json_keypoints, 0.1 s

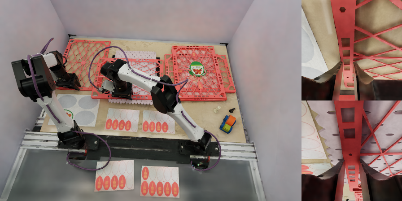R 262 69 51, 1 -1 -100, 100 2 1, 25. L 323 395 15, 0 -1 -100, 100 0 0, 20. Camera -180 -47 867, 46 0 -89, 5 -100 2
{"right": {"points": [261.4, 70.5, 171.2, 239.8, 68.8, 51.0, 284.5, 69.7, 51.3]}, "left": {"points": [323.2, 396.1, 134.6, 343.2, 395.4, 14.6, 303.6, 395.3, 14.6]}}

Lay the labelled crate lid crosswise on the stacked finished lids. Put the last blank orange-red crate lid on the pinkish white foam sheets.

{"right": {"points": [262.2, 72.5, 193.8, 248.8, 70.8, 73.7, 276.8, 71.4, 73.8]}, "left": {"points": [324.4, 396.3, 157.0, 338.1, 395.6, 37.0, 310.7, 395.5, 37.0]}}
